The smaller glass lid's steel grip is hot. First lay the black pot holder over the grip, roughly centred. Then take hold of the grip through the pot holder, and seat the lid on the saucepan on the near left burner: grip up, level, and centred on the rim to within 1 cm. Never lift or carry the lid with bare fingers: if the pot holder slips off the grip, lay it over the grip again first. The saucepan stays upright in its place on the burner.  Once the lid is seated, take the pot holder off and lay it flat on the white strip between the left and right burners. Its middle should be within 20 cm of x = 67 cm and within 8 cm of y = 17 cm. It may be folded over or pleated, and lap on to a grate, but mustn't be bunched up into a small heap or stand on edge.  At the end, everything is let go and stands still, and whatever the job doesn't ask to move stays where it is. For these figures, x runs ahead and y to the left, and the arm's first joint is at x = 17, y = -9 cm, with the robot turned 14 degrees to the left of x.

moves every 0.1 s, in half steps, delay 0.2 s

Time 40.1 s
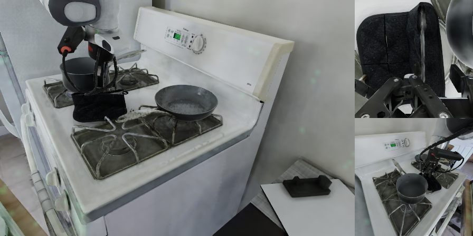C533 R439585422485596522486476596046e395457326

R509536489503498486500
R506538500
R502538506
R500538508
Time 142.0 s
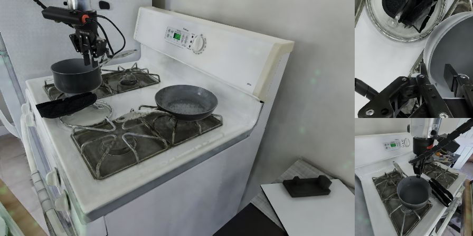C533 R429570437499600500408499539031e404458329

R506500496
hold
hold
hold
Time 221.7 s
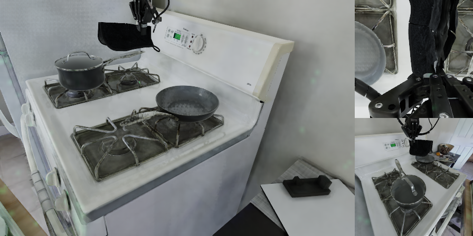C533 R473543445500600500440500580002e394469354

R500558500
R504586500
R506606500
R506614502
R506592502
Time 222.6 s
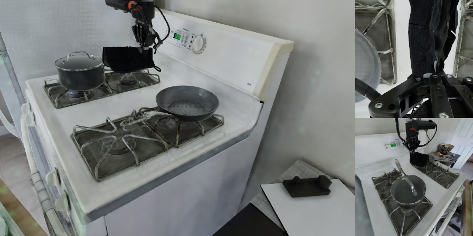C533 R475564445501600499440501580002e391474360

R500584504e496528530
R500588506
R500596506
R498594504
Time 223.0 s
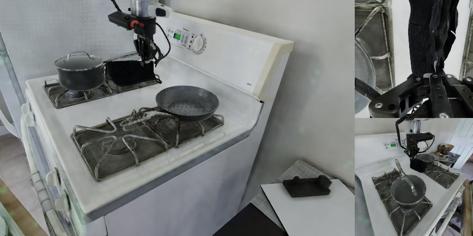C533 R475576445500600500440500580002e391478365

R498588502
R496576504
R494568504
R492560506
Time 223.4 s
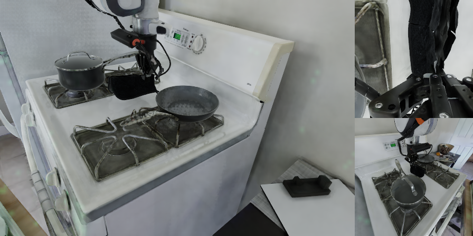C533 R476589445501600499440501580002e391483369

R490554507
R488540507
R488532507502498502516
R488528507502498502516
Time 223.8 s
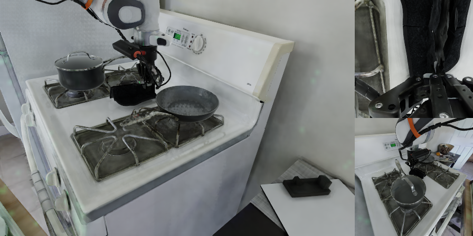C533 R477597445501600498440502580002e391487372

R488526509502498502529
R488526509504498502519
R488520509504500502514
R488518509504500502523
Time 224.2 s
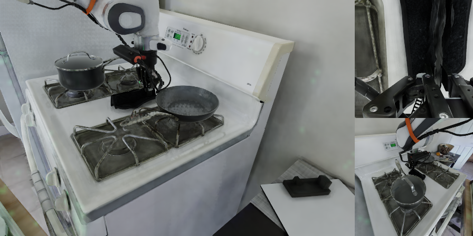C533 R477600445501600498439502579023e391488373

R487518509504500502514
R487518509504500504526
R486518507504498504517
R488518507504498502526
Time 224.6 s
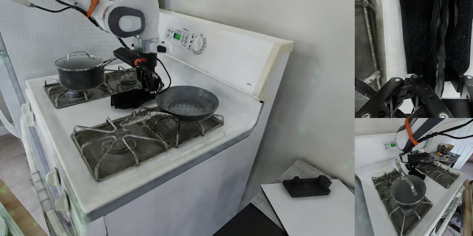C533 R477602445501600498440502580047e391489374

R488516509504500502518e500502502
R487512509502500502509
R486510507
R486506507
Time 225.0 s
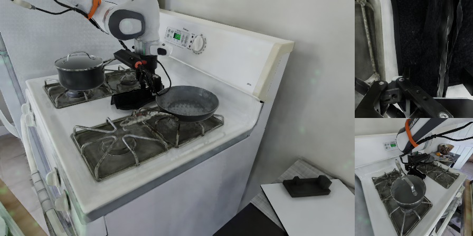C533 R477604445500600499440501580073e391490375

R486504507
R486504507
R486504507
R488504507
R488504507
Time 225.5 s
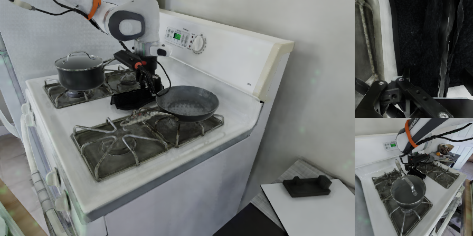C533 R476604445500600499439501580073e391490375

R490502505
R492502502
R494502500
R494502498
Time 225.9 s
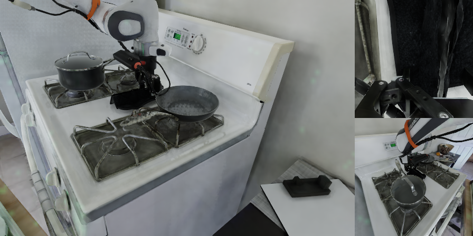C533 R476604446501600499439501579073e391490375

R494484498
R494464498
R494426498
R496392494
R497358488500502502488
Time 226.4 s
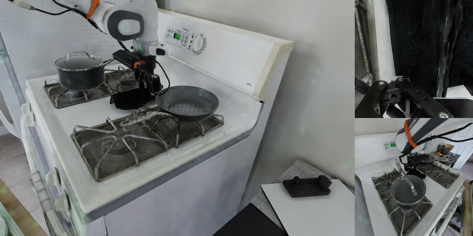C533 R475603447501600500438501579073e391489374

R495342480498504502488
R492344474498506504490
R490354471496506504500
R490370469496506504500e493452450
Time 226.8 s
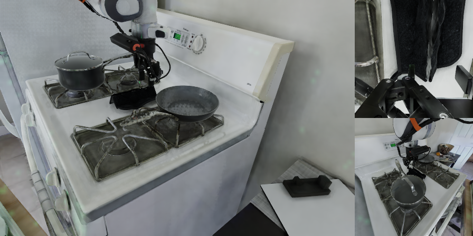C533 R475584448502600501437500578060e389483369

R492382468494506502500e493460456
R496418470494506500500
R500450472492506500500
R504474472492508500500
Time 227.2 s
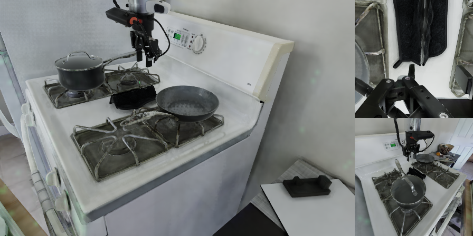C533 R473567447500600503437498577060e389477363

R508486471492508500500
R508486471492508500500
R508486471492506500500
R507486478494506500500
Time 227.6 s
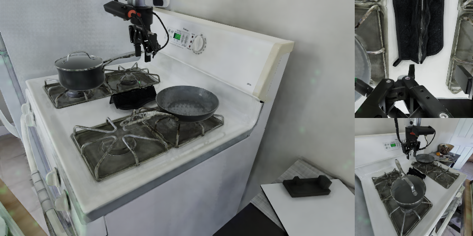C533 R473566446500600502437498578060e388476361

R503488488
R500492496
R496496500
hold
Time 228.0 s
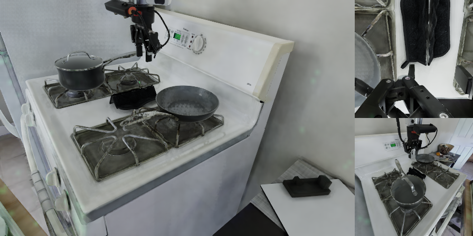C533 R474564443500600500439500580060e389475361

hold
hold
hold
hold
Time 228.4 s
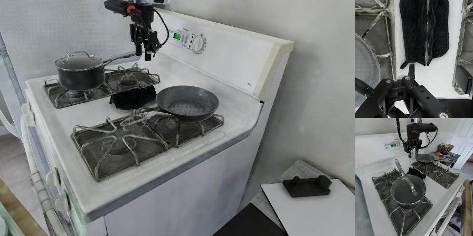C533 R473564444500600500439500580060e388475361

R494524494
R485546487
R477572481500498500500
R473592480
R471594484
R471600486506496498500
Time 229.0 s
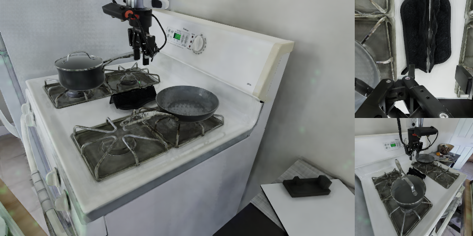C533 R471570441499600497440502580060e387475360

R473600488506496498500
R477596487506494498500
R483592489506494498500
R492586492506494498500
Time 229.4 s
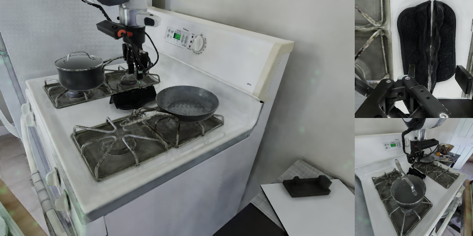C533 R465583438499600497440502580060e384476361

R500578498506496498500
R506572502506496496500e486536533
R512566505504496496500e490538535
R516562505504496496500
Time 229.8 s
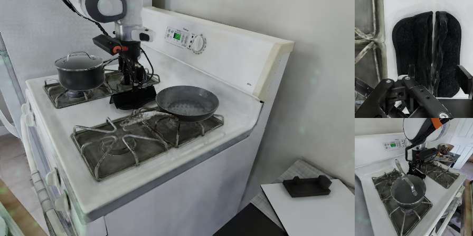C533 R462592436498600498439500579060e383477362

R518550505504496496500
R518548507504496496500
R518544507504496498500
R516540507506496498500
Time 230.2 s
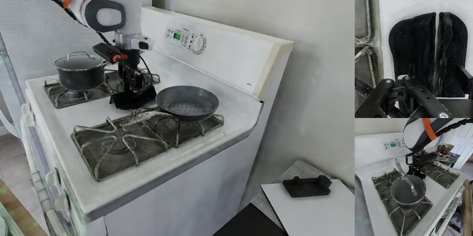C533 R462598436499600498439501579060e382480365

R516538507506496498500
R515536509506496496500
R514532507504496496500
R514530507504496496500
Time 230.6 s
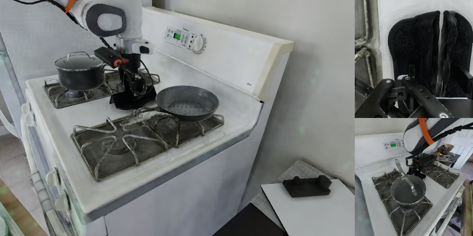C533 R462600436498600498439501579060e382481366

R514528507504496498510
R514526507504496498510
R514526507506496498516
R515526509506496498508
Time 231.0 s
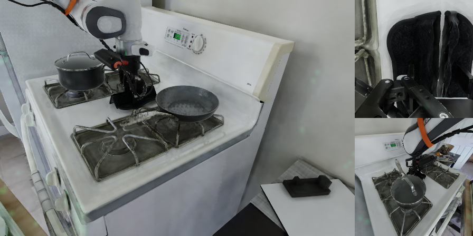C533 R462602436499600497439501579071e382482367

R515526509506496498513
R514526507504496496506
R514526507504496496509
R514526507504496496500
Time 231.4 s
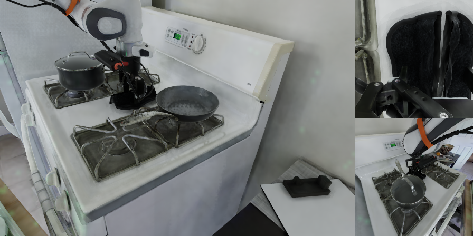C533 R462603436498600498439501579085e382482367

R515524509506496496500
R515522509506496498500
R514520507506496498500
R514520507504498498500
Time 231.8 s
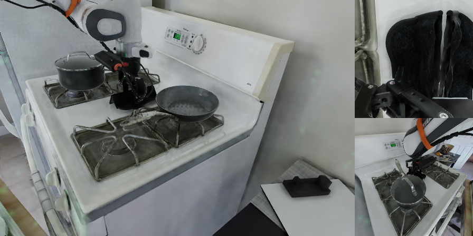C533 R462603436499600498439501579089e382483367

R514518503
R510514503
R506506504
R502502504
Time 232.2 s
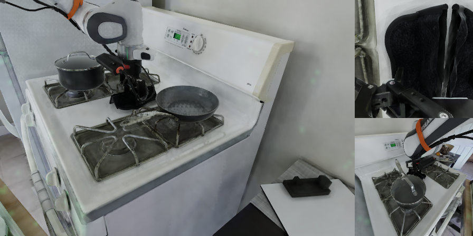C533 R464605436499600499438500579089e383484368

R502502504
R502502504
hold
hold
hold
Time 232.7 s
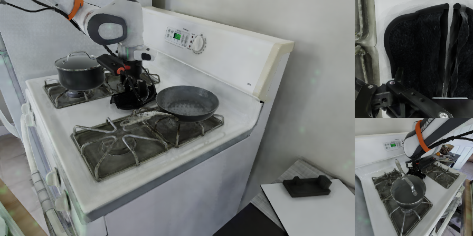C533 R464605437500600500438500578089e383484369

hold
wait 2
R496484496500500500492
R494466496500500500492
R492440492500500500468
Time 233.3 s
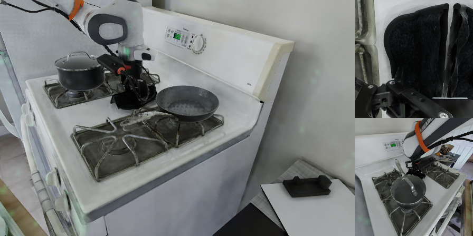C533 R464605437500600500438500578088e382484369

R483422483498500502475
R477408479498500502460
R470404476498502504460
R470426474498504506460
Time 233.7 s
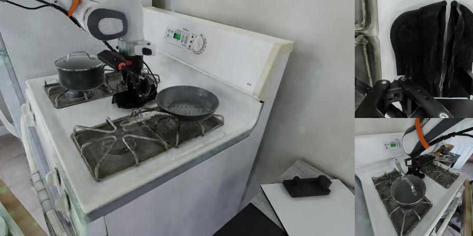C533 R466599438503600501436501577058e381483367

R472454470496506508460
R476476467496506508463
R480486467494506508473
R482486469494506506484
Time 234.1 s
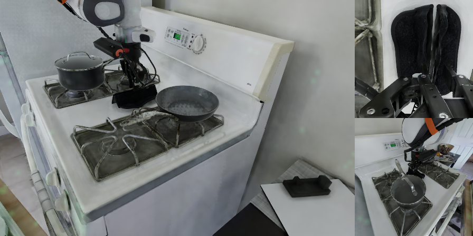C533 R464591439503600502436500577017e380480363

R482484471494504506494
R483484477496504506500
R485488485
R490494493
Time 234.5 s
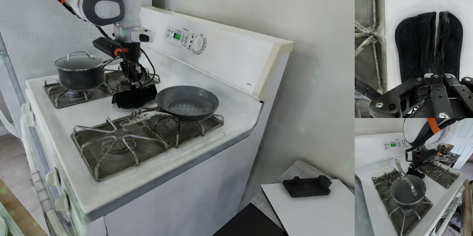C533 R463590436501600500437501578000e380478362

R496498496
hold
R504502502
R504502502
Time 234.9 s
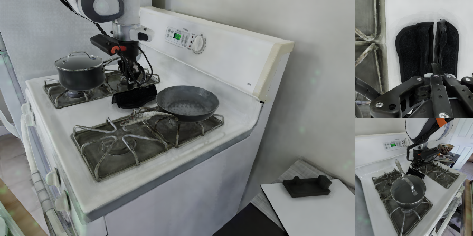C533 R461589435499600500438499578000e381476360

R504502502
R504502502
R504502502
R504502502
R504502502
R504502502
R504502502
R504502502
R504502504
R502500504
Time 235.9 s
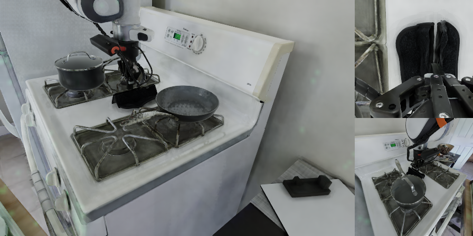C533 R462590435499600499438500578000e381476360

R502498504
hold
hold
R502506502
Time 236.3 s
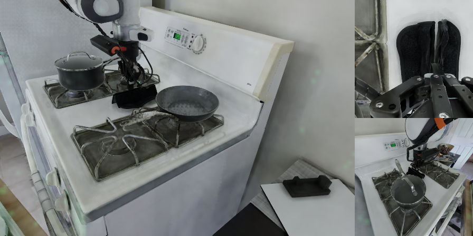C533 R462590435500600499438501578000e380477361

R502512502
R502514502
R504520504
R504524508
R505522510
R509520515
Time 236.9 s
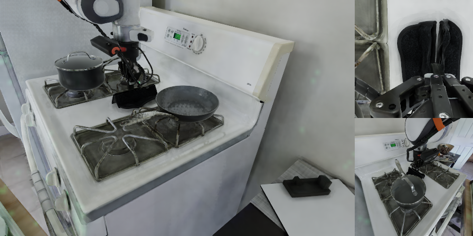C533 R462591435501600498438502578000e380477361

R511518519
R509516519506500502500
R511518517506500502500
R511518519
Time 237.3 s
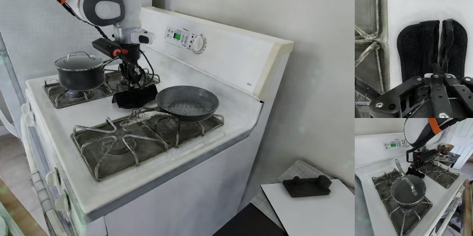C533 R463592435501600498438502578000e381479363

R511516519
R513516521506498502500
R515516521506498502500
R513514521506498502500
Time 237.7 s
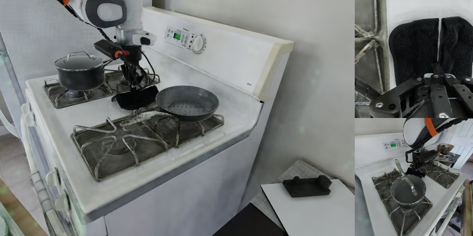C533 R464594436501600497439502579000e382480364

R513514521506496502500
R513516521506496502500
R509514519506496502500
R511516519506496502500
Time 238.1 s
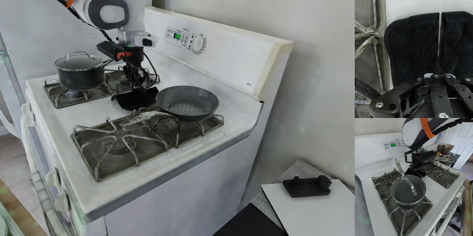C533 R466595437501600497439503579000e382481366

R511516521506496502500
R511514521506496504500
R511516521506496504500
R513516521506496504500
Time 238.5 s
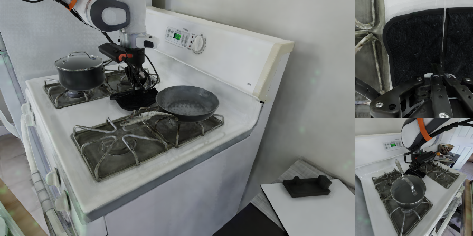C533 R467597438501600497439503580000e383483367

R509514519506494504500
R509516521506494504500
R507516522506494504500
R507514520506496504500
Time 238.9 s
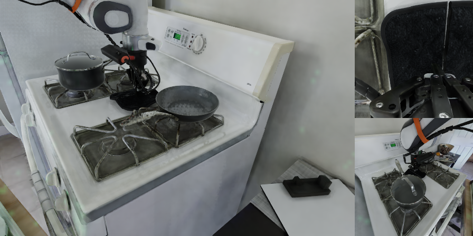C533 R468598438501600497439503579000e384484369

R507514520506496502500
R509516521508496502500
R507514520508496504500
R507510520508496504500
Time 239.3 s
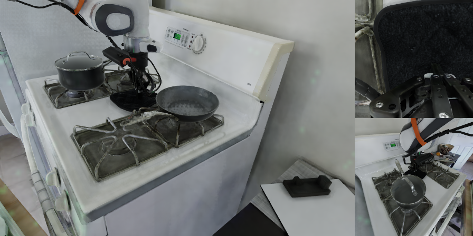C533 R469600439501600497439503579000e385485370

R507506518508496502500
R505502518508496502500
R503500518508494502500
R501500518508494502500
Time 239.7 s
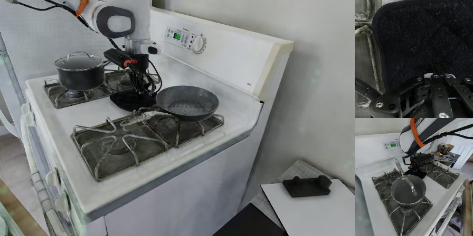C533 R470601439501600496440503580000e385486371

R503500516506496502500
R503500510
R500500506
hold
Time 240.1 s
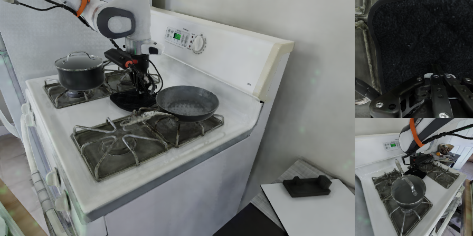C533 R470602441500600499438501578000e386487371

hold
hold
hold
hold
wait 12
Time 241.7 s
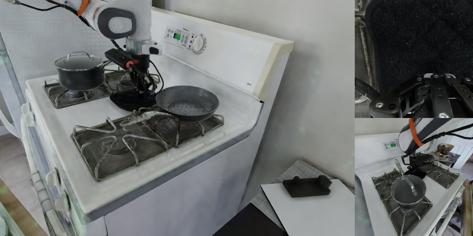C533 R470602442500600500438500578000e386486371

R500476498500502500520
R500456498500504500520
R498414498500508500518
R496380494498512500508
R488356499496516500530
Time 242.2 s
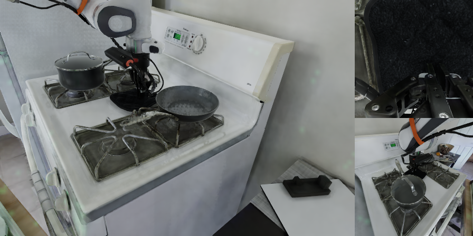C533 R470596443500600502439499579021e386483368

R480348505496518502530
R471352514494518500527
R465358520494520500518e480478471
R456372533492520498508
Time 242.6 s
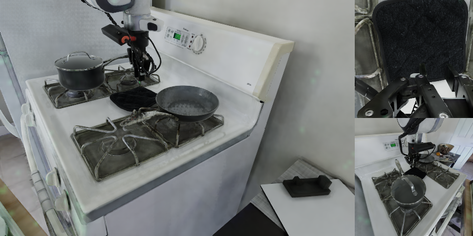C533 R468577445499600503444497583042e384478363

R450384541492522496500
R445422551490520495500
R447456553490518495500
R462482540490514493500
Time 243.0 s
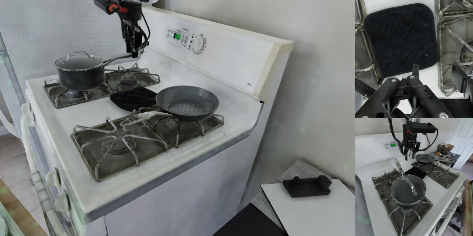C533 R459560453497600505451494587050e383475360

R472500536488512493500
R480508531488512493500
R484510531490510493500
R490510529492510492500
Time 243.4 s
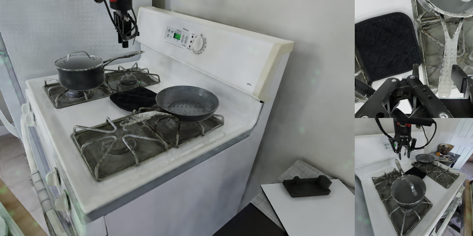C533 R452557459497600504455495589050e381477361

R493508524492508494500
R495508522492508496500
R497506520494508496500
R497506520494508496500
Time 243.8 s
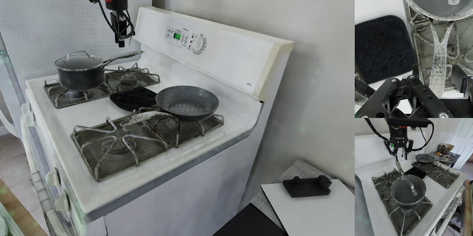C533 R449558463498600502457497590050e380479363

R497506518494508496500
R495506520494508496500
R497506516494506496500
R503506512494506496500
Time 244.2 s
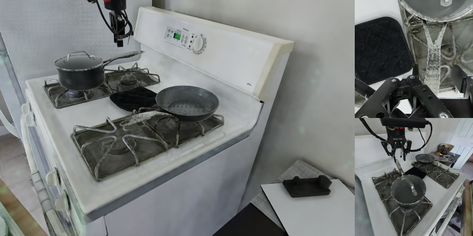C533 R447558465499600503458497591050e380480364

R504504508494506498500
R506504506494506498500
R508502506494504498500
R508502506494504498500
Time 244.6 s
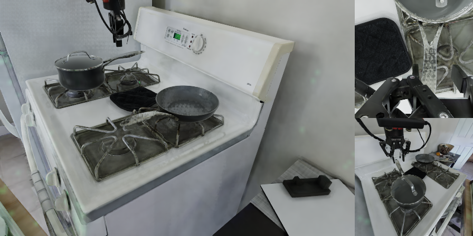C533 R446559466499600502459497591050e380481365

R506504506496504496500
R504504506
R502504504
hold
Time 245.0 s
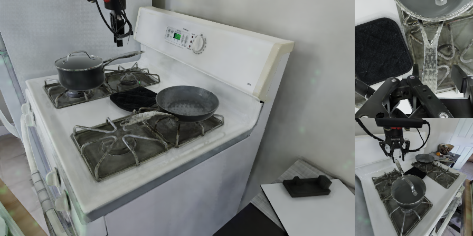C533 R447559466499600500460500592050e380482366

R502496498
R502494498
R502494496
R500494496
